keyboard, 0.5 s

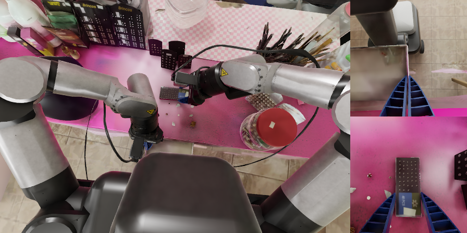R 27 697 240, -55 84 7, 10 -1 99, 47. L -110 741 39, -7 88 -47, -99 0 15, 3. Camera 718, 0 98 21, 100 0 0

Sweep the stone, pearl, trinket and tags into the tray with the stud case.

R> a3 f2 s20 x5 L> x3
